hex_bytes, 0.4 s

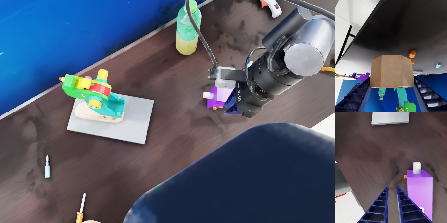R 150 785 247, -48 86 -17, 5 22 97, 18. L -185 803 -69, 22 74 63, -96 7 26, 75. Camera 878, 0 96 29, 100 0 0

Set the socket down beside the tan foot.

800800800800800800D0965B7559708B275B6D6AA5
